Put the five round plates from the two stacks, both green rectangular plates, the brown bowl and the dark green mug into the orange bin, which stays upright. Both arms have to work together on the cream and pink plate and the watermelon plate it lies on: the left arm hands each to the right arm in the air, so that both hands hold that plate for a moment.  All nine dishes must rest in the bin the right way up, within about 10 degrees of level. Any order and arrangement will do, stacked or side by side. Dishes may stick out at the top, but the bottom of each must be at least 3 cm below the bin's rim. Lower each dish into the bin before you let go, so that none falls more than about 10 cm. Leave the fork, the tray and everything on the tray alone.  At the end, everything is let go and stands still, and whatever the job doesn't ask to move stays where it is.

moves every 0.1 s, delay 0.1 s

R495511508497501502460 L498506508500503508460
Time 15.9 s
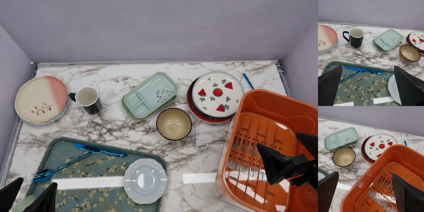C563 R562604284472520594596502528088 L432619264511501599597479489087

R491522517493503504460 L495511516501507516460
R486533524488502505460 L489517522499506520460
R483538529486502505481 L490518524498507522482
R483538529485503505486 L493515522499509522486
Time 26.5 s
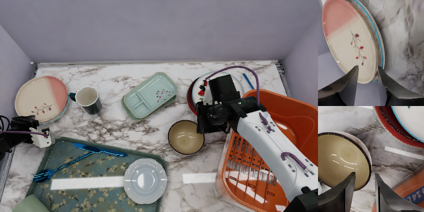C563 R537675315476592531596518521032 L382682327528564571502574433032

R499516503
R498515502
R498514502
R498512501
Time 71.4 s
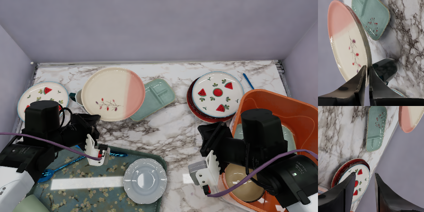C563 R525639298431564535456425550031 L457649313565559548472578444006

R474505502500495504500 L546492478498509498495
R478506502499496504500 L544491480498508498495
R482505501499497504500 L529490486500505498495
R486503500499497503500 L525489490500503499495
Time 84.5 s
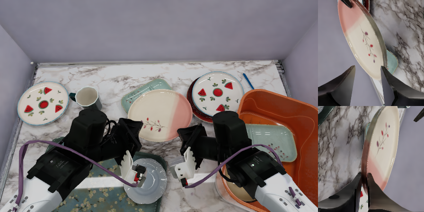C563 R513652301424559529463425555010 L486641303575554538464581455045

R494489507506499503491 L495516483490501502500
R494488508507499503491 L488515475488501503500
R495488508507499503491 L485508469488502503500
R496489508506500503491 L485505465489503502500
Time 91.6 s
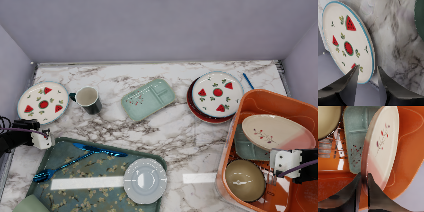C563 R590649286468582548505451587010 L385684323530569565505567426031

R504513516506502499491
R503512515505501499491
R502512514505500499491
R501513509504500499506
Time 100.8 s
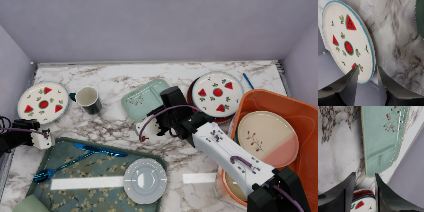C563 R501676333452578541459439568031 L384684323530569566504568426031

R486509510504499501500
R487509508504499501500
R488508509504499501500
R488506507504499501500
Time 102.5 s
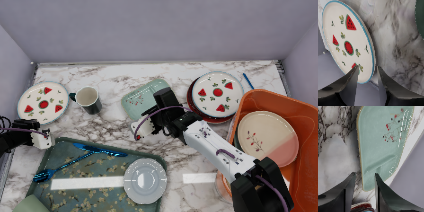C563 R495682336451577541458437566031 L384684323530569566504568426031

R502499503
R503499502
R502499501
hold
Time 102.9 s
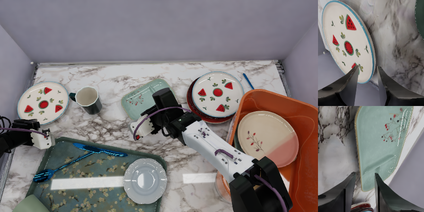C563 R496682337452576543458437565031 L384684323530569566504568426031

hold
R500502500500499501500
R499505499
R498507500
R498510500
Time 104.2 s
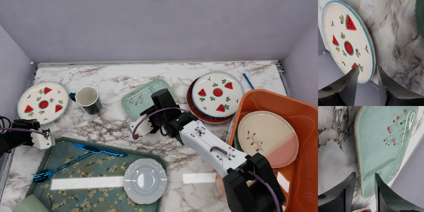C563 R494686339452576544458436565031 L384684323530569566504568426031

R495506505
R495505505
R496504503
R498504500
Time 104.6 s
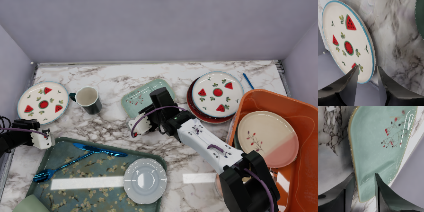C563 R493687341451575544459436564031 L384684323530569566504568426031

R499503498
R500502498
R500502497
R499502497
R499502497
R500502498
R500502498
R500502498
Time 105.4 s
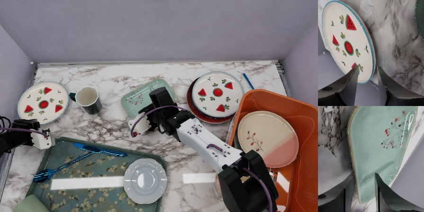C563 R492688341451575544459436564031 L384684323530569566504568426031

R500502498
R500502499
R501501499
hold
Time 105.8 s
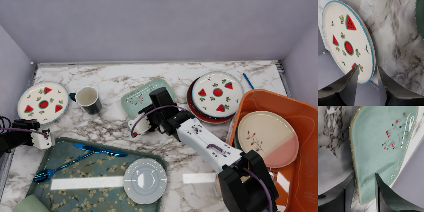C563 R492688341451576543458436565031 L384684323530569566504568426031

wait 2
R500500501 L498502500
L496503500501500501500
R500501501500501500494 L496505502
R501503500500501500494 L496506503
R502504499500501500484 L496508503
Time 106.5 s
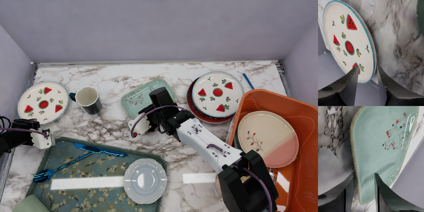C563 R492688341451576543458436565026 L384684324530569566504568427031

R502505497500501500489 L497509504
R503506496500501500484 L497508504
R504506496500501500491 L497507505
R503504497501501500488 L497506506
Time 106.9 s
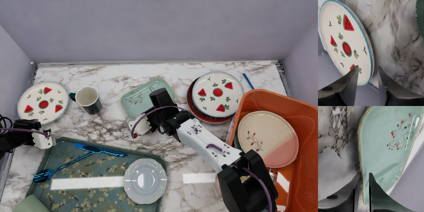C563 R493690340451577541458438566005 L384686324530569566504568427031

L497505507
R502501498 L497504509
R503502497 L497503510
R505497494499501499497 L496501512
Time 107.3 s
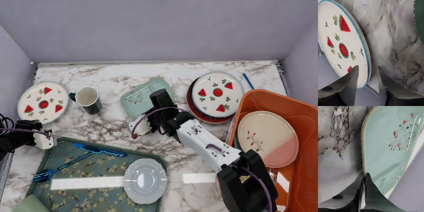C563 R493690340451576543458436565004 L384689324530570565505567426031

R506492491498501498497 L495498514
R509479487496501497497 L495496513
R511469484496501497497 L496496511
R511468485496501497497 L497496508
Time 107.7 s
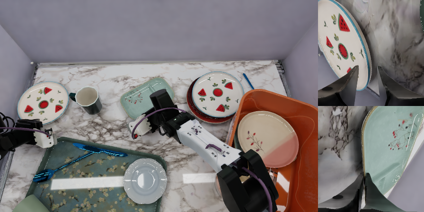C563 R493689339451577542458437565004 L383689326530570565504567426031

R509463487 L498496508
R506461491 L498497507
R504457495 L500498504
R503454497503501502498 L501500502
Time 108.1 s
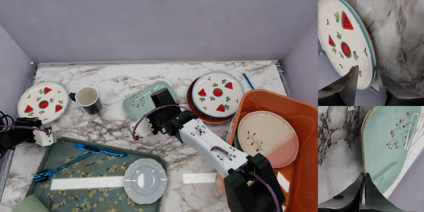C563 R496686335454581537455443569004 L382688328529569566504568427031

R500452501506501503498
R498451504507501504498
R496449508509501505498
R495446510510501506498
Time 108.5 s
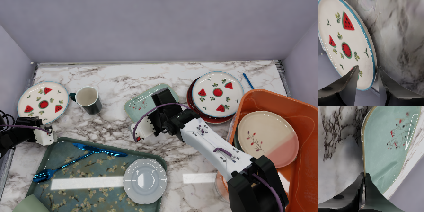C563 R497685333456583534454447571004 L382688328529569566504568427031

R494444511511501507498
R493441512512501507498
R492442513512501507498
R492442514512501508498
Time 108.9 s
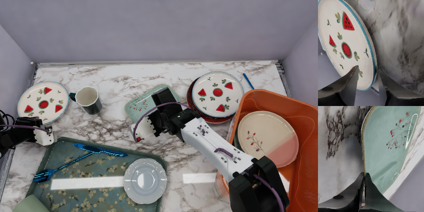C563 R498685332457584533454448572004 L382688328529569566504568427031

R491443515513501508498
R491444515513501508498
R491444515513501508498
R491444515513501508498
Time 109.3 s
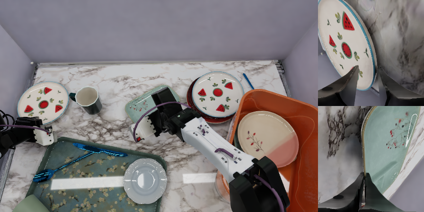C563 R498684332457584533454448572004 L382688328529569566504568427031

R491446515513501508498
R493455513511501507498
R495471509508501504498
R497491506504500502498
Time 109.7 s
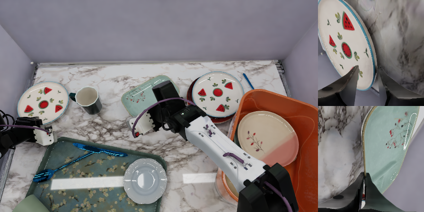C563 R496669336451576542458437566004 L382688328529569566504568427031

R499507502
R501514499
R501515498498500498498
R501514499498500498498
R501514499498500498498
R501514498498500498498
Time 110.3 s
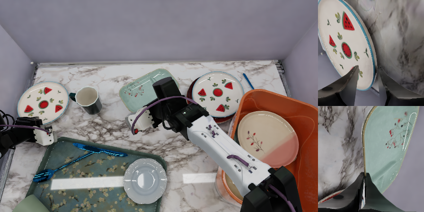C563 R495667337450575544459435564004 L382688328529569566504568427031

R500514498498500498498
R501513498
R500512498
R500508498
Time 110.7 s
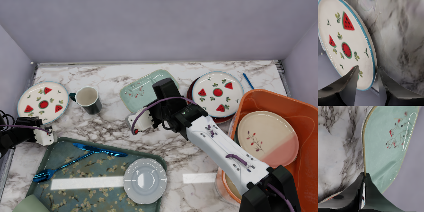C563 R496670337451576543459436565004 L382688328529569566504568427031

R500502498
R499498499
R499497499
R500497500
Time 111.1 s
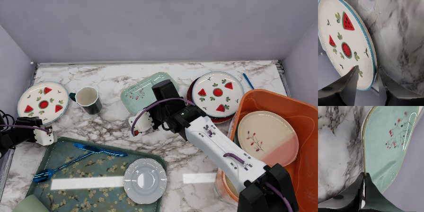C563 R495671336452577543458437566004 L382688328529569566504568427031

R500497500
R501497500
R501497500
R512489494499499500498 L501500499
R523481489499498500498 L502500499500501499500
R527477487 L502500499499502499500
R532464484500497501498 L502502498500504499493
R537455486502498502498 L501503498500506500493
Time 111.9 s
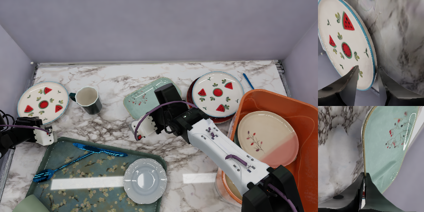C563 R500672332453579539456441568004 L382688328529569566504568427030

R541454483503497502498 L501504497500507499495
R531466485501497502498 L501502497500506499500
R530472482500497501498 L501500497500504498489
R530477480498496500498 L500500496500502498489
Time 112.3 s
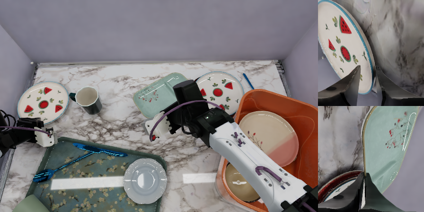C563 R510661330452577543458437565004 L383690328531570565499568427022

R536479474497496500498 L499500496500501498492
R531480479498497500498 L498499497
R532476479499497501498 L498500496500500498492
R531474478499496501498 L498501495500500497492
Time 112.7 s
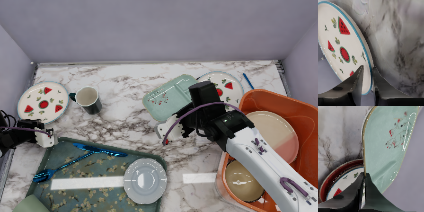C563 R520657325453578542457439566004 L383690328531570564499568426012

R535476472498495501498 L498501495500500498495
R529481476497496501498 L498500496
R530481476497496501498 L498500496501500498493
R529482475497496501498 L498500496501500498493
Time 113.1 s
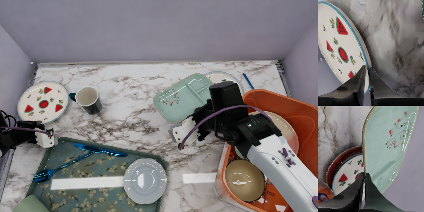C563 R529650320453578542457438566004 L384691328531570564499567426007

R533483470496495501498 L498500495501500498493
R527486473496496501498 L498500495
R528484474497497502498 L499500495
R528484474497498502498 L499501495
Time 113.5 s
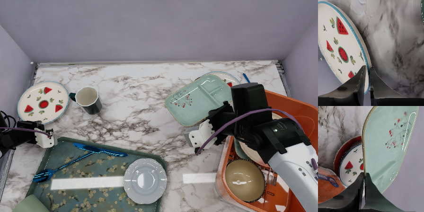C563 R539645316454578543457438566004 L383691327532569564500568427007

R533484471496499502498 L500501496499500498494
R527487474496499502498 L501501496
R528486475497502502498 L502498496
R527488474497504503498 L503496497497499499494
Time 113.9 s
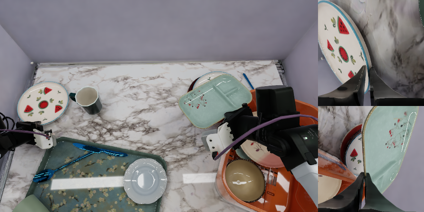C563 R549639311456578545459438567004 L383691327533569565500569427007

R533488472496508503498 L504494497496499499494
R527490476496507503498 L504494497496499499494
R529489476497508503498 L505488499496499499494
R530491475497510503498 L506481502496499499494
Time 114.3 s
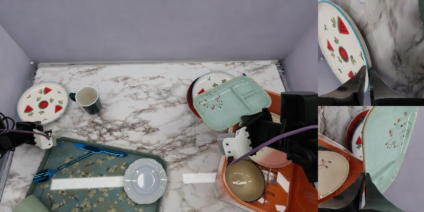C563 R558635307459576550465437569004 L383691327533569565500568427007

R536492473497512503498 L508476505496499499494
R528494477496510503498 L506478505497498499494
R529496479498511503498 L506473508
R531499480498512503498 L507467512
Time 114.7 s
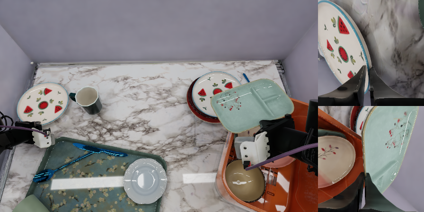C563 R568631302464575555474435571004 L383689326534570562503565424007

R539501479499514503498 L508462516
R544506481501516503498 L509457518502500503494
R542514483502516502498 L509453521504501503494
R536520487503514502498 L509452522506502504494
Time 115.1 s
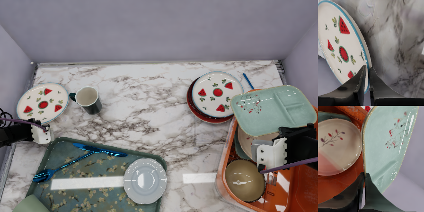C563 R581632296474574561485434574004 L385686327535573559506561421007

R528527493503512502498 L508451523508502504494
R523531498504510502498 L507452522509502505494
R518531501505508502498 L506452522509502506494
R513533501504505502498 L504455522510502506494
